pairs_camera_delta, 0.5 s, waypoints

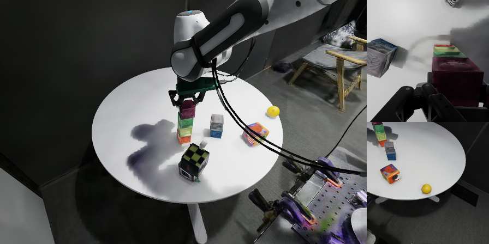R 15 -51 744, 0 71 70, -97 17 -17, 54. Camera 687, 1 -71 -71

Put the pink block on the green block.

position x=-6 y=+3 z=+8 rotation rx=+0.8 ry=-0.5 rz=+0.5 grip=+34
